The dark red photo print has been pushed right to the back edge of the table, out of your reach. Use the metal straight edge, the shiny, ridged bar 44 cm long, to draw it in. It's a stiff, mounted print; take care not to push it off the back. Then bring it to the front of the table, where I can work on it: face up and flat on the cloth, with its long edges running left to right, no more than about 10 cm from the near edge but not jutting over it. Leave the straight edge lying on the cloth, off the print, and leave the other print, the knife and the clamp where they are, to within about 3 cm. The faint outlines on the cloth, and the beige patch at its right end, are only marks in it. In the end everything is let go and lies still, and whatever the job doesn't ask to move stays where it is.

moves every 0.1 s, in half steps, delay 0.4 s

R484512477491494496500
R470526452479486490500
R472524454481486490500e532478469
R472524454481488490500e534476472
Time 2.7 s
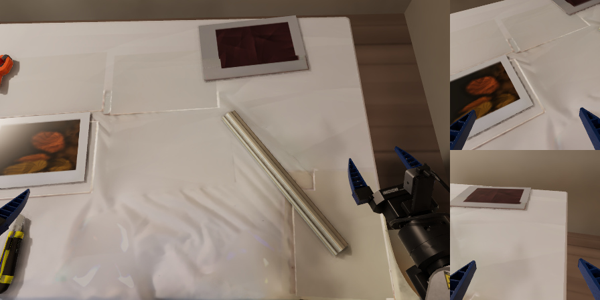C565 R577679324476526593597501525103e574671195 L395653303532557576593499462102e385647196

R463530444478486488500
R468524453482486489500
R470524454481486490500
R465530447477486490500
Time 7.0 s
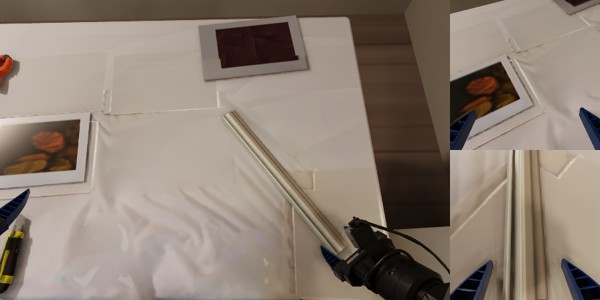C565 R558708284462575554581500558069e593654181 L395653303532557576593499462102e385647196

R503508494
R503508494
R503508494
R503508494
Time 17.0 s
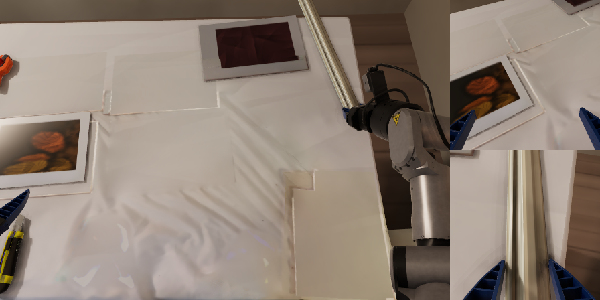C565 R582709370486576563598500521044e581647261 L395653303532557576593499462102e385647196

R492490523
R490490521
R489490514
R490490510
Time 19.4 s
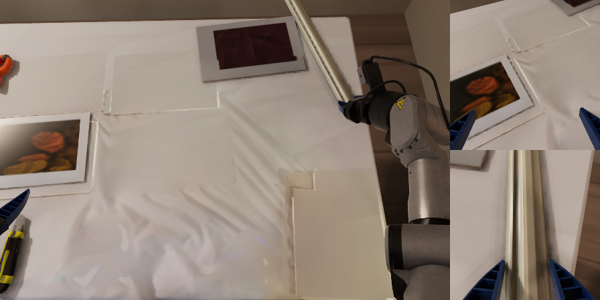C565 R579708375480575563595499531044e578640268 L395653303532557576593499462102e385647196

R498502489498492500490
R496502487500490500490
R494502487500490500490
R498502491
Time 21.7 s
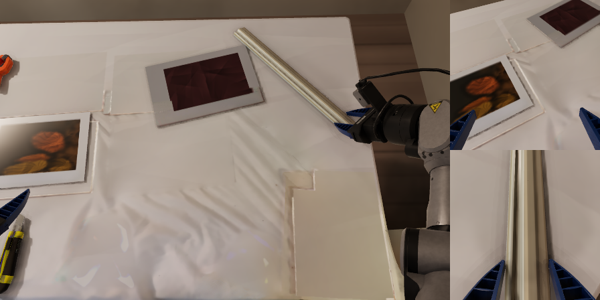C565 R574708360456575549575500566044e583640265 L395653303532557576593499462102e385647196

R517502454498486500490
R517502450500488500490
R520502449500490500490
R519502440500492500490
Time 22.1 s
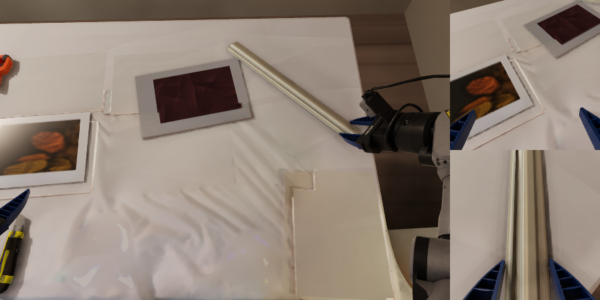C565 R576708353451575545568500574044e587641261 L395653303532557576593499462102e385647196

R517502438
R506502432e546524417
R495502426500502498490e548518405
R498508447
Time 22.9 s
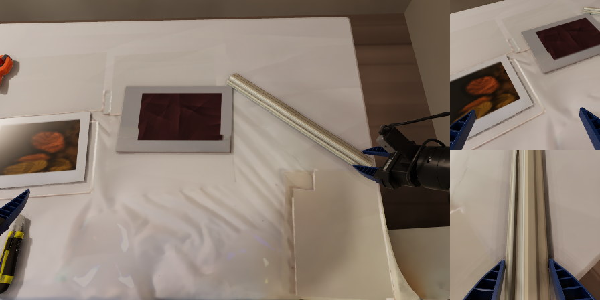C565 R580707330448575541562500579044e600650239 L395653303532557576593499462102e385647196

R441500532500510500490e491502515
R441500534500508498490
R438496539502508500490
R435498543502508502490
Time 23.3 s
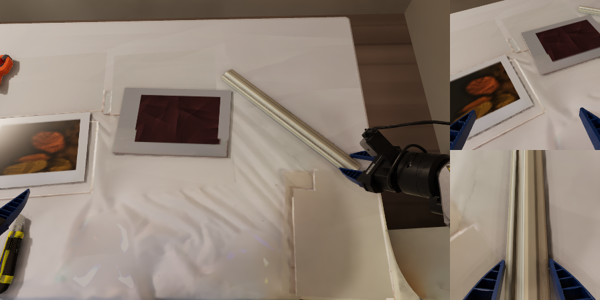C565 R570708331452575546569500572044e599653235 L395653303532557576593499462102e385647196

R439496544502508502490
R441496544502506500490
R440498548502506500490
R441496546500506502490
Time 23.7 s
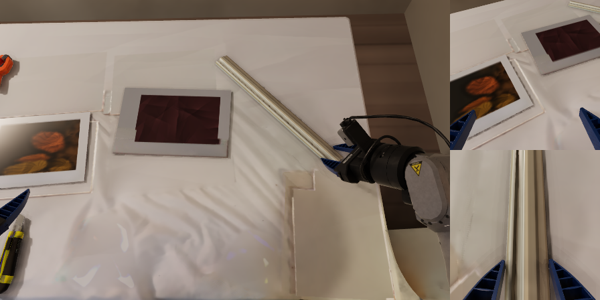C565 R559708339456576549574500567044e595654240 L395653303532557576593499462102e385647196

R442496548
R444496553502502500490
R446498549502504500490
R455498545500500500490
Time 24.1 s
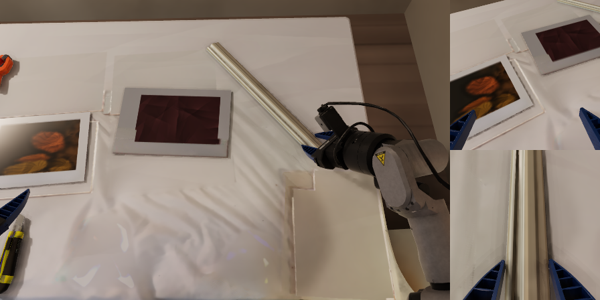C565 R550708347459576551578500563044e588655247 L395653303532557576593499462102e385647196

R464498540
R472496533502496500490
R475498526
R480498521
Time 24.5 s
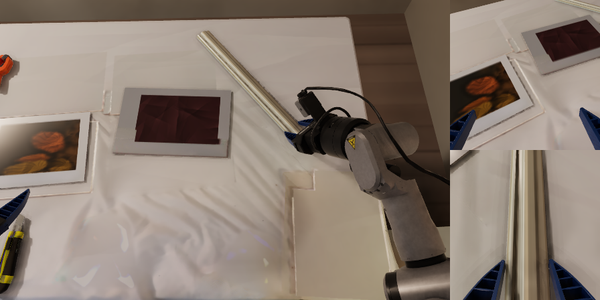C565 R540708356460576552579500561044e580654255 L395653303532557576593499462102e385647196

R482498519500498502490
R488498512
R490498510500494500490
R492498513500488500490
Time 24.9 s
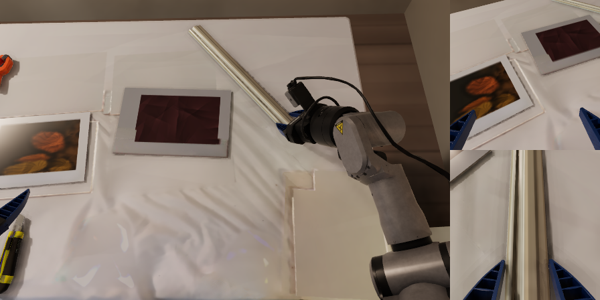C565 R535708362459575552578500562044e575651261 L395653303532557576593499462102e385647196

R491498515500488500463
R496508511498490500482
R495510507498492500500
R500500500500500500500
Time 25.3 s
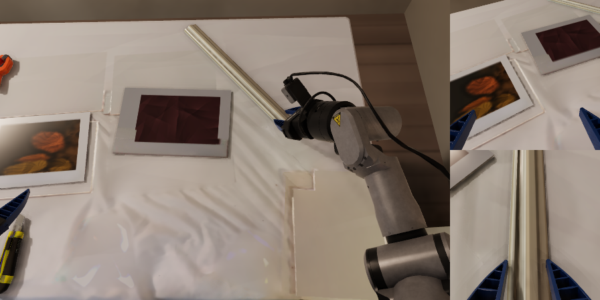C565 R533707365457575550576500565029e572648265 L395653303532557576593499462102e385647196

R500500500500500500500
hold
hold
hold
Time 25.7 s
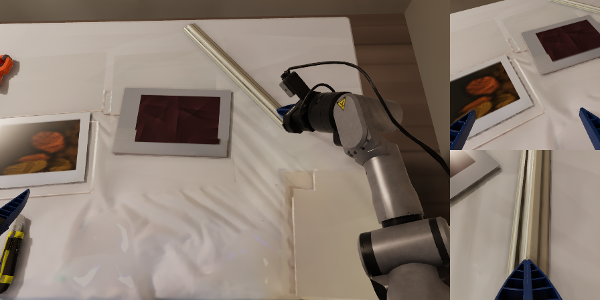C565 R532706367454575548572500570000e569643269 L395653303532557576593499462102e385647196

hold
hold
hold
hold
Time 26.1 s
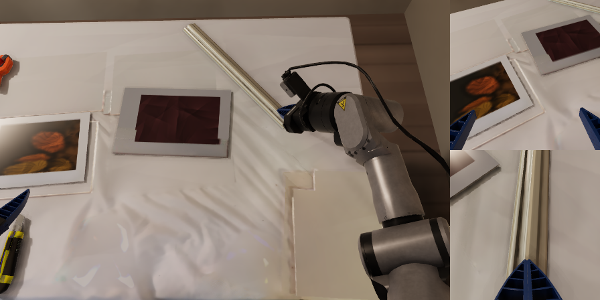C565 R532706367454575548571499570000e570644269 L395653303532557576593499462102e385647196

R500498498498506500540
R503494496496512499540
R505494495498512498540
R509496498500512498537
R505504497500506498524
R504508499500500498510
R504512499
R500514498
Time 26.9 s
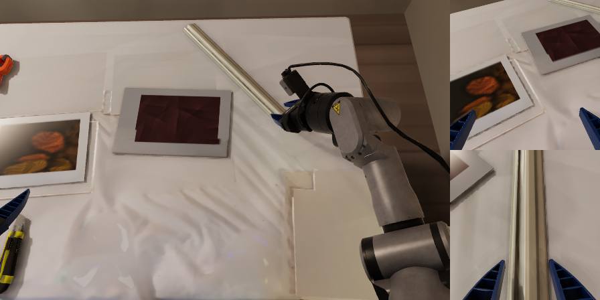C565 R533705367457575550577501564051e570645268 L395653303532557576593499462102e385647196

R498514500
R500516498
R500516498
R500512500
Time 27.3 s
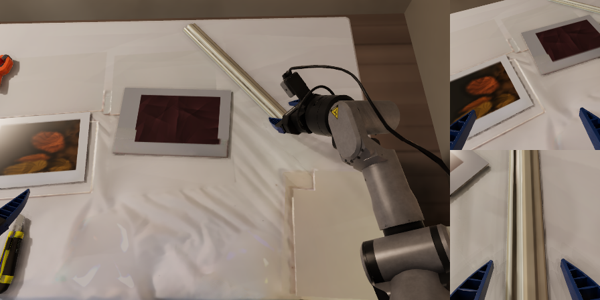C565 R533706367459576551577500563068e571646267 L395653303532557576593499462102e385647196

R500508498
R500506498
R503506496
R503506496
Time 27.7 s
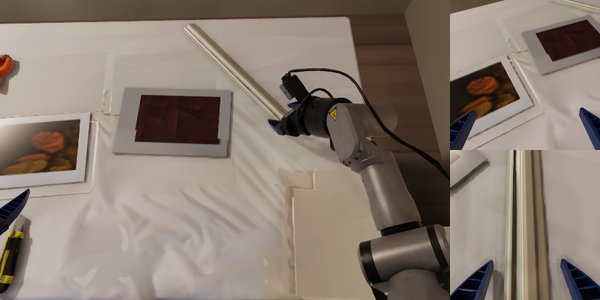C565 R533709367459575551577500563068e570647267 L395653303532557576593499462102e385647196

R503506496
R503506496
R503504496
R503504496
R503504496
R503504496
R503504496
R502504498
R502504498
R502504498500500500460
R502502498500500500460
R502502498500500500460
R502498498500500500460
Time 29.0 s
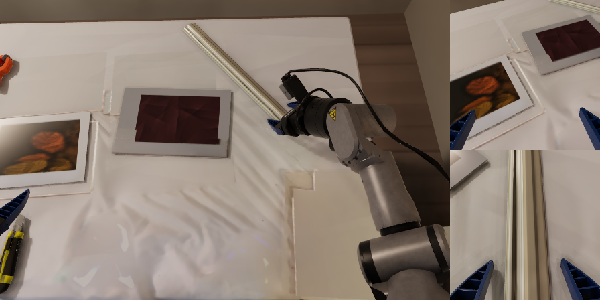C565 R533709367458575551577500563068e570647267 L395653303532557576593499462102e385647196

R504496499500502500460
R502496500500502498460
R502498502
R502498502
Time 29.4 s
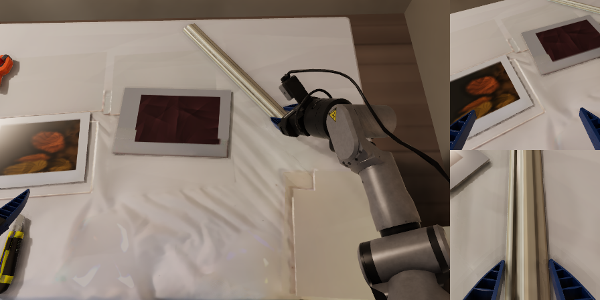C565 R533709367458575551577500564044e570647266 L395653303532557576593499462102e385647196

R502498502
R502498502
R502498502
hold
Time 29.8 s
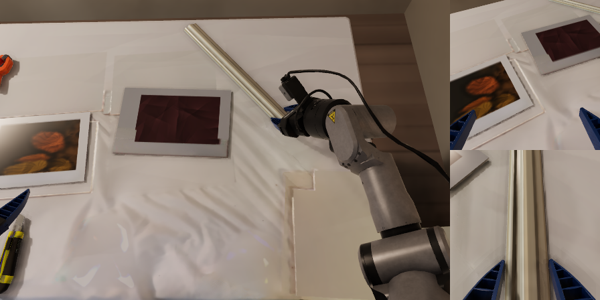C565 R533709366459576551578500563044e570647266 L395653303532557576593499462102e385647196

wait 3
R497494504500492500490
R491492502500486500490
R494492499500484502490
R496492497500480502490
R503492492500482502490
R508492487500482502490
R513492482499482504490
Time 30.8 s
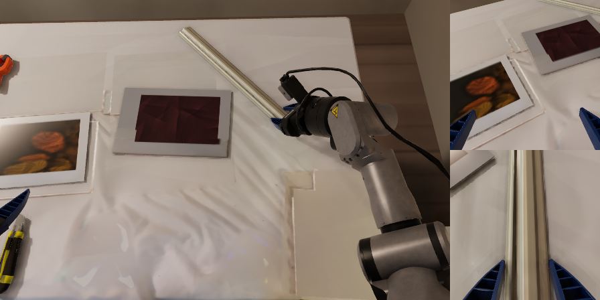C565 R532709366456576548573499568044e569645268 L395653303532557576593499462102e385647196

R516492481499484504490
R516492481502484502490
R514492478502484502490
R515492476500486502490
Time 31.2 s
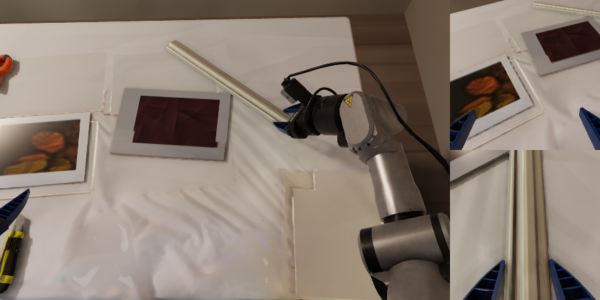C565 R534709363450576541562499579044e569641270 L395653303532557576593499462102e385647196

R515492476500486502490
R515492474502484502490
R513492474501484504490
R513492476501486504490
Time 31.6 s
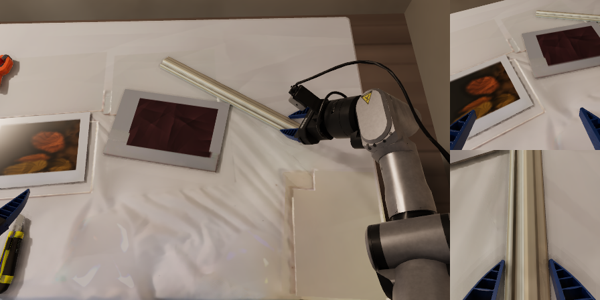C565 R538709358445576534552499586044e572639271 L395653303532557576593499462102e385647196

R511492476500486502490
R507492475500486502490
R504492476502486502490
R500492476502486502490
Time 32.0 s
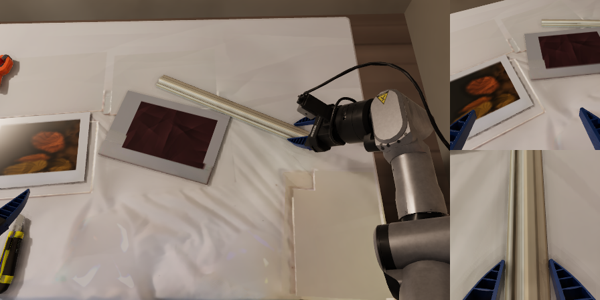C565 R541709352441576527541500591044e574639270 L395653303532557576593499462102e385647196

R498492475502486502490
R498492475502484502490
R496492475502484502490e513492498
R496492475500486502490
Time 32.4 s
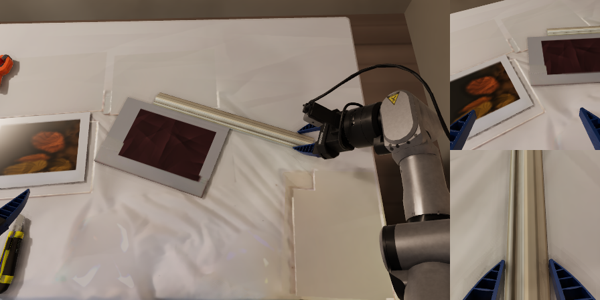C565 R544709346439576521532500595044e577639269 L395653303532557576593499462102e385647196

R501496472500486500490
R498494469502486502490
R498494469502486502490
R500492467502488502490
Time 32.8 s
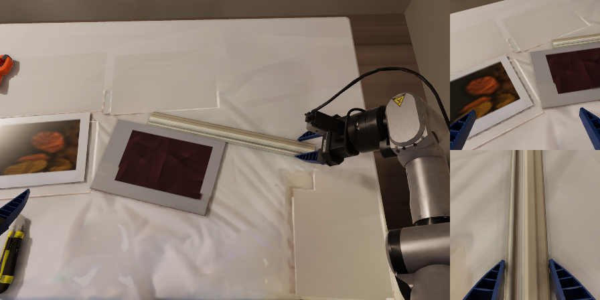C565 R544708341436576514522500598044e579639268 L395653303532557576593499462102e385647196

R500492465502488502490e534500480
R502492466502488502490e536494480
R510500465500488498490
R506498469500490500490
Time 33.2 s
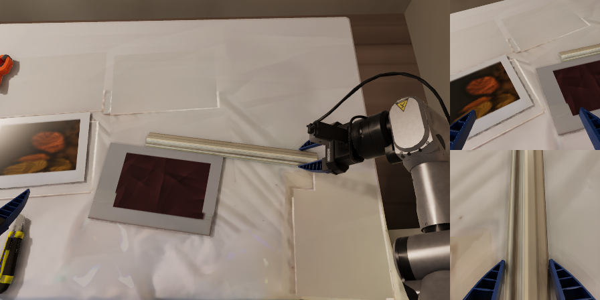C565 R545709334436576508512500599044e583640265 L395653303532557576593499462102e385647196

R501494472500492502490
R500492476502492502490
R502492478502494502490e527486487
R502492480502494502490e528480491
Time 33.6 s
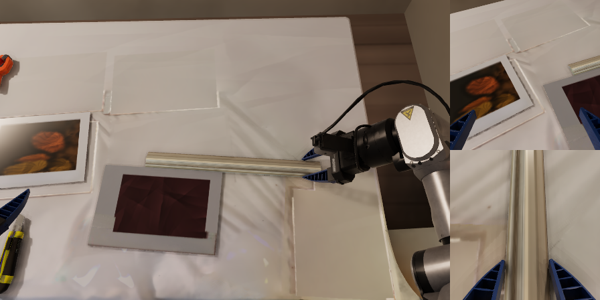C565 R546709326435576502504500600044e589641261 L395653303532557576593499462102e385647196

R508498481500494500490
R500496500
R495494515
R492492523
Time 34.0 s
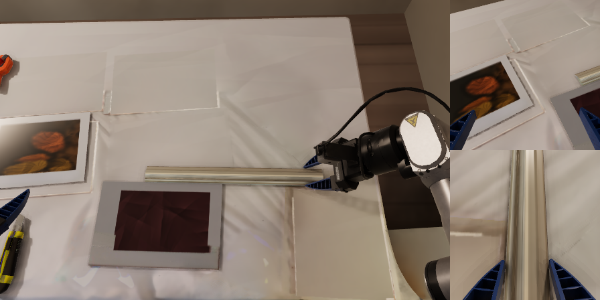C565 R548708321435576500500500600044e592640258 L395653303532557576593499462102e385647196

R493492517e495480517
R493494515e497478516
R499496516
R496494520
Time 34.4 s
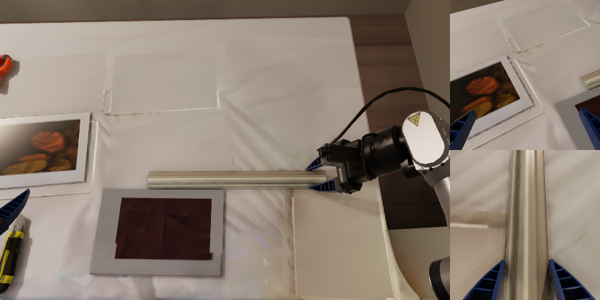C565 R549709321435576498498501600044e593638259 L395653303532557576593499462102e385647196

R494494519
R493494517
R494494511
R493494507
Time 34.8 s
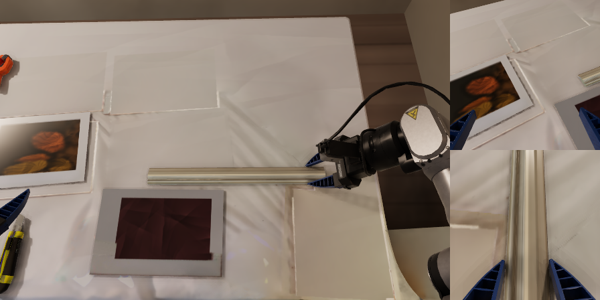C565 R548709324435576498498501600044e591635262 L395653303532557576593499462102e385647196

R493494505
R493494505
R493494503
R493494503
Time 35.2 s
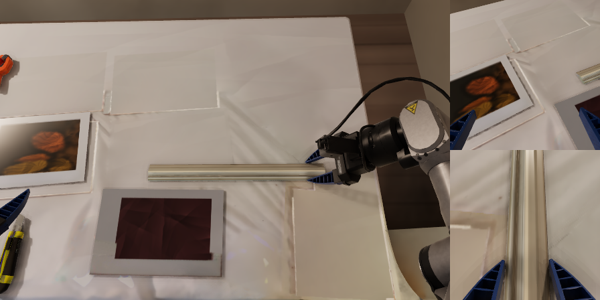C565 R548709326435576499499501600044e588635265 L395653303532557576593499462102e385647196

R493494503
R495496503
R497496504
R498496502
hold
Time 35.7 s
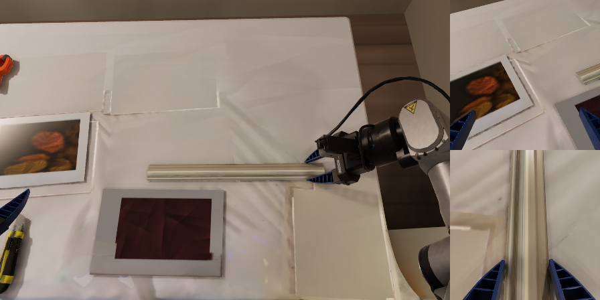C565 R548709326435576499498500600044e588635265 L395653303532557576593499462102e385647196

hold
hold
hold
R502496500500500500540
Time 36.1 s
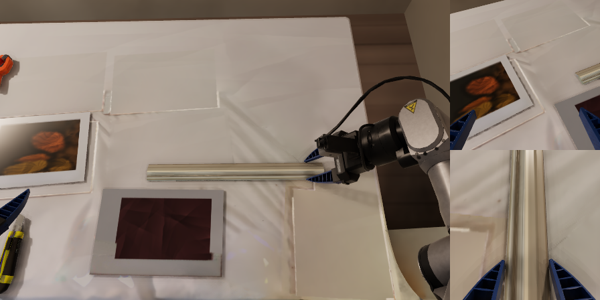C565 R547708326434575499498500600044e588635265 L395653303532557576593499462102e385647196

R502490500500500500540
R514452501500500498536
R524418500500498498516
R534396502
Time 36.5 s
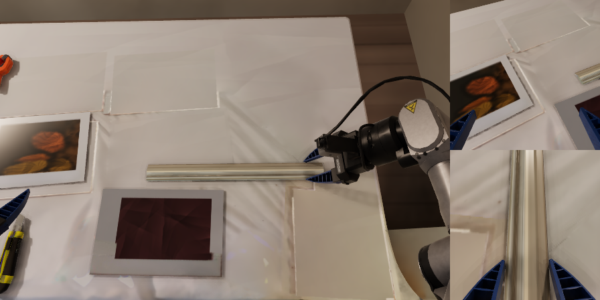C565 R548708326434575499498500600047e589634265 L395653303532557576593499462102e385647196

R534392502e538436495
R522436504e523454496
R514488499
R501508496
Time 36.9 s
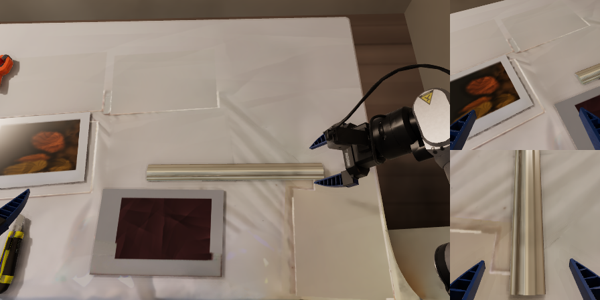C565 R551696326434575498498501600085e593630264 L395653303532557576593499462102e385647196

R500504498
R502504498
R500504498
hold
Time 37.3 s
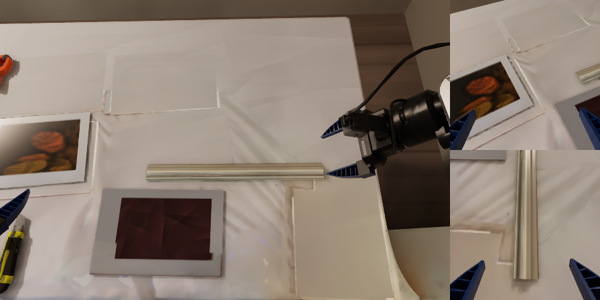C565 R554685327434575499498500600085e596623263 L395653303532557576593499462102e385647196

hold
hold
hold
hold
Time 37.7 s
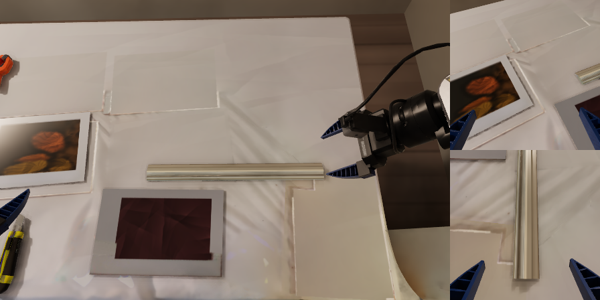C565 R554685326434576499498500600085e596623263 L395653303532557576593499462102e385647196

hold
hold
hold
hold
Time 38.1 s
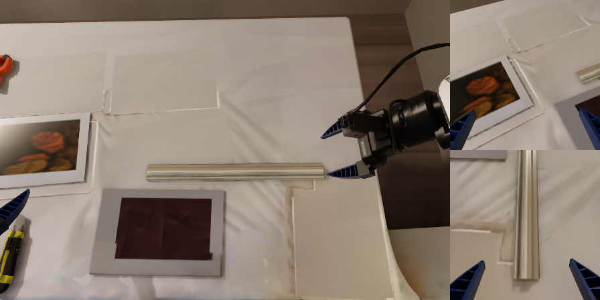C565 R554685326435576499498500600085e596623263 L395653303532557576593499462102e385647196

hold
hold
hold
hold
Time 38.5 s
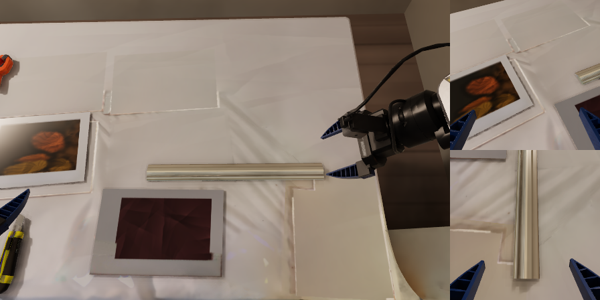C565 R554685326435576499498500600085e596623263 L395653303532557576593499462102e385647196

done
